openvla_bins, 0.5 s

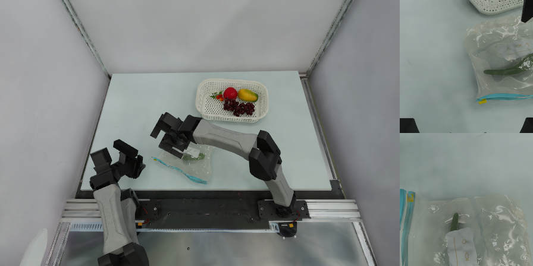R -72 55 934, -30 17 94, 42 -86 29, 74. L -253 134 924, 43 -29 85, 85 44 -28, 39. Camera 955, -3 -50 -87

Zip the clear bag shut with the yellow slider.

127 139 139 138 137 135 255 145 131 138 145 127 111 112
